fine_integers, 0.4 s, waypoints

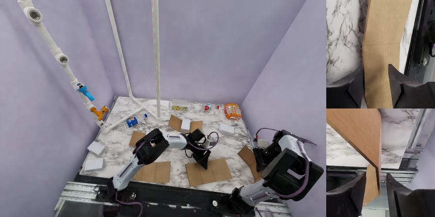R 167 -472 103, -3 2 -100, 3 -100 -2, 34. L 194 -186 29, -33 -76 -57, -72 -19 67, 39. Camera -130 58 851, 68 4 -73, 7 -100 2
16700,-47202,10268,-31204,-456,432,3426,19366,-18575,2917,18934,-10730,1228,3908

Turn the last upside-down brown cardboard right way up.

17127,-47577,10728,-31351,-595,122,0,22520,-18552,3609,18663,-11025,1670,3942
